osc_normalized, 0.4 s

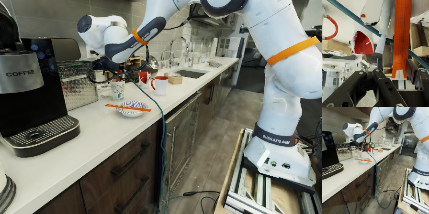R 774 -6 193, 31 -77 -56, 92 38 -1, 40. Camera 86 637 351, 48 -77 -41, -84 -55 5

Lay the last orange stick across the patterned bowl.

[0.011, -0.030, -0.021, 0.000, 0.000, 0.000, 0.09]
